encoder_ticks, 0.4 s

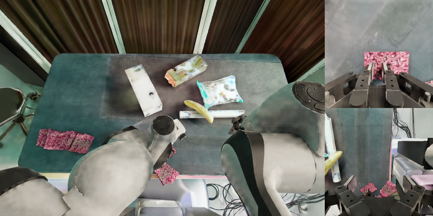R joints -1 -40 0 -154 1 112 44, 323 -254 300, -3 2 -100, -100 1 3, 85. L joints -47 21 10 -141 -9 163 -18, 393 -30 21, 3 -1 -100, -83 -56 -2, 17. Camera 206 -25 866, 41 0 -91, 0 -100 -1
2041,1590,2042,292,2058,3326,2547,85,1512,2288,2158,443,1941,3906,1843,17

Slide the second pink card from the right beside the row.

2041,1590,2042,292,2058,3326,2547,85,1559,2353,2137,490,1918,3904,1884,17
